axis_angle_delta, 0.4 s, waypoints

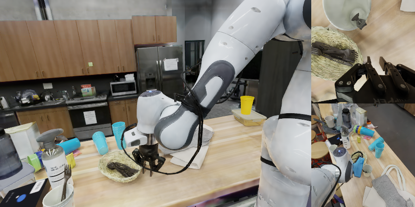R 372 -244 52, 9 -14 -99, -76 63 -15, 31. Camera 444 220 470, -26 -93 -27, -95 29 -8

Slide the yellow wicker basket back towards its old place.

position: -0.9 0.0 -0.3; rotation: -0.35 -0.20 -0.91 0.8; gripper: 3.0
